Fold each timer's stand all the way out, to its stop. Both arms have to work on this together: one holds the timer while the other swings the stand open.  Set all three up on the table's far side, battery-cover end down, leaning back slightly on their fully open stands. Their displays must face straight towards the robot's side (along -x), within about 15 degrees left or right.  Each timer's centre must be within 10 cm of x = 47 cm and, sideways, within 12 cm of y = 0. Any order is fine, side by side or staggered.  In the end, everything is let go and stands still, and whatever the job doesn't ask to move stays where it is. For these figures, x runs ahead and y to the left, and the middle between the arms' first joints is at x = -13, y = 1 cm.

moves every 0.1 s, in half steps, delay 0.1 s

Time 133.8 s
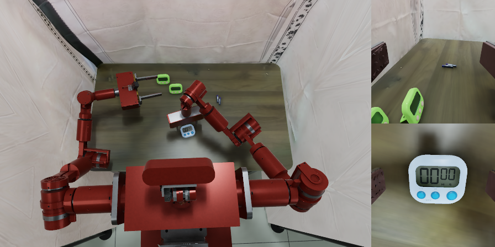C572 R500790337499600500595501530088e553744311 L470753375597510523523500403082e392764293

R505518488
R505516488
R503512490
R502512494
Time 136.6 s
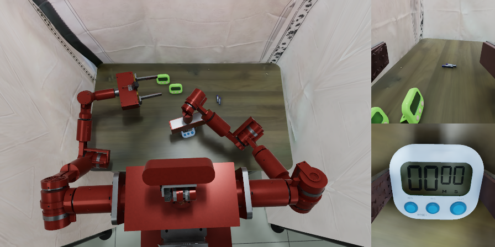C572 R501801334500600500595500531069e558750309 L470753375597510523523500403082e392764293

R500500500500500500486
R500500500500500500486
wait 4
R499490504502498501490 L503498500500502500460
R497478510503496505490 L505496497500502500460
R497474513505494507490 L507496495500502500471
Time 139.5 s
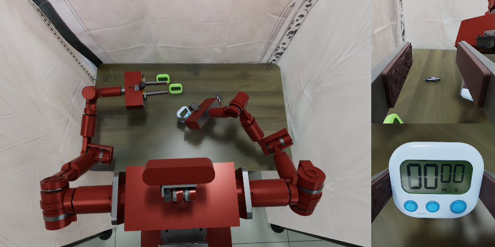C572 R495777350435572524558526577069e591763305 L479747369599505510510500400038e396761298

R494480516512486517490 L510496498501504498500
R496482517512488517490 L508498499
R496482517512488517490 L507496498
R496478517512486520490 L507496498500504500500
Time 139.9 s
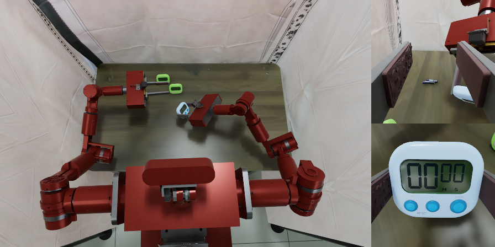C572 R494773354424561523546525585069e596764302 L481746368600504508508500400038e397761299

R494480516510488519490 L508496499
R496480517512488517490 L507498501
R495478519513486519490 L508498499500502497500
R496482517510488516490 L506498499
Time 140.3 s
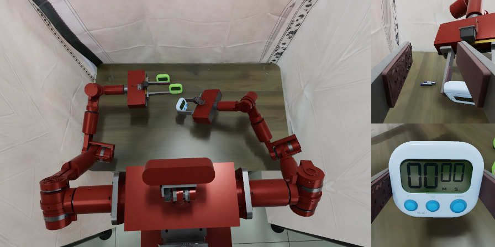C572 R493768357414548519533522592069e599765300 L483745368600504505505500400038e397760300

R496482515510488516490 L506498499
R494478516512486520490 L506498499
R494480516510488519490 L506498499e492496506
R496482515510490516490 L506498499e491496505
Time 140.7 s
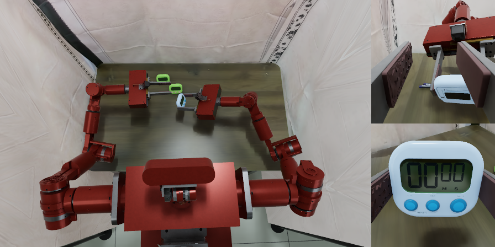C572 R493765361407535514522518596069e599766299 L484745368600503504504500400038e398760300

R495482512508490515490 L504500501
R495484512507490514490 L504500501
R497486510508490512490
R498490506505494507490
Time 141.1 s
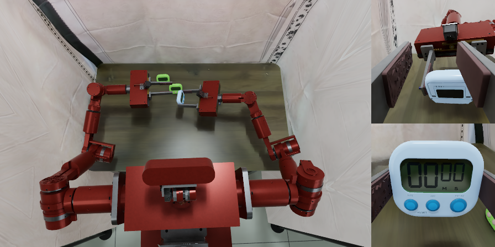C572 R492762363404525509513513598069e597765300 L485745368600503505505500400038e397760300

R499492504502496507490 L502498501
R498490506505494509490 L503498500
R496488507507494511490 L503500500
R496490507506494508490
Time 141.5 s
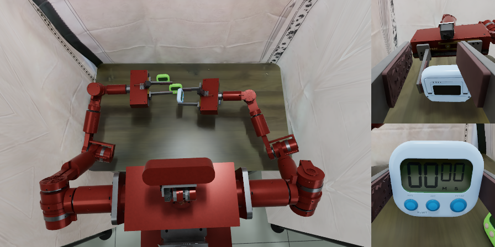C572 R491760365402519506508510599069e595765302 L485745368600503505505500400038e397759301

R498492506505494507490 L503498500
R498490506505494507490 L503498500
R499492504503496505490 Le491496505
R499494504503496505490 L502500501e491496505
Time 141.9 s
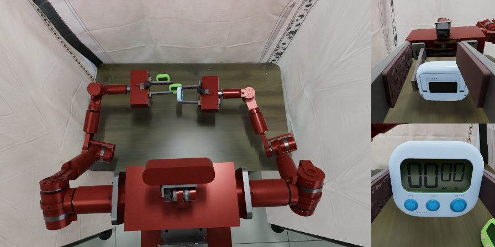C572 R491759366401514503504507600069e593763303 L486745368600503504504500400038e397759301

R497494503503496505490
R497492503502496504490 L503498500
R500494503502496504490
R500494503503498505490
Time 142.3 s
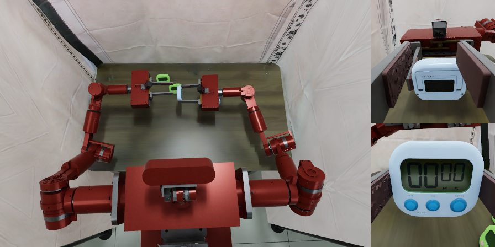C572 R491758366401511501501505600069e591762305 L486745368600503504504500400038e396759301

R497496503502498504490
R497496503502498504490 L502500501
R500494503503496503490
R500494503503496503490 L503500500
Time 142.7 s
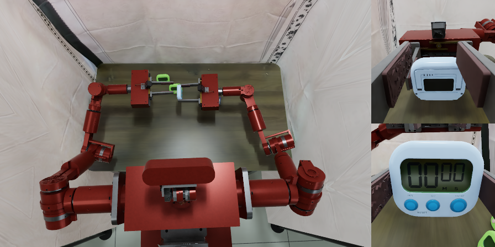C572 R491757367400509499499503600069e590762306 L486745368600503505505500400038e396759301

R497494503502498504490e486496504
R497496503502498504490
R499494502503496505490
R499496502
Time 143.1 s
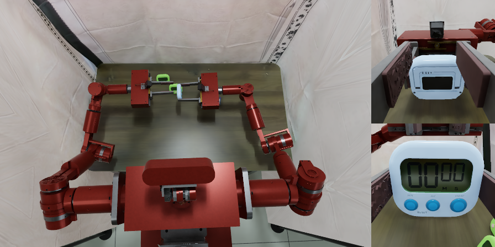C572 R491756368400506497497501600069e588761307 L486745368600503505505500400038e396759301

R499496502
hold
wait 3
L510506498
L520510498
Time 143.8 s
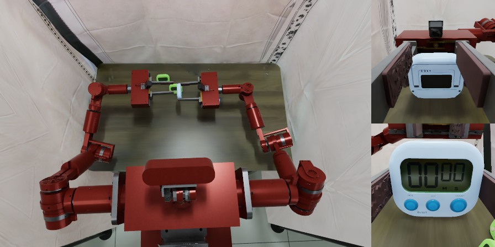C572 R490756368400505497497501600069e588760307 L487745368600503505505500400038e397759301

L521510497
L515510497
L513508500
L507510501
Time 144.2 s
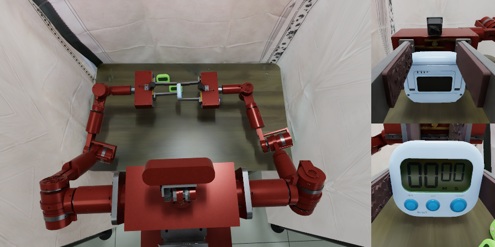C572 R491756368400505497497501600069e588760307 L490747368600503505505500400038e399760300

L500512500
L497512500e487498503
L497512500e487498503
L496510499
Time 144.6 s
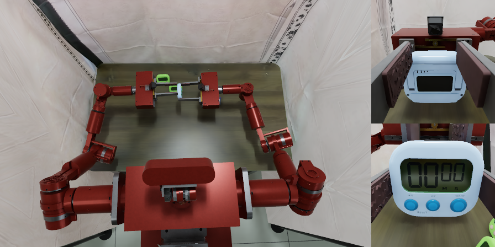C572 R491757368400506497497501600069e588760307 L490748368600502505505500400038e398760300

L493506499
L493504499
L493502499
L491502498
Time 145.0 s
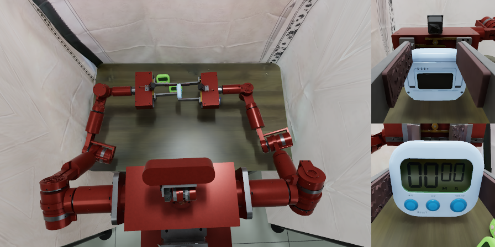C572 R491757368400506497497501600069e588760307 L489748368600502505505500400038e397760300

L491502498
L493502499
L497490500
L501478498
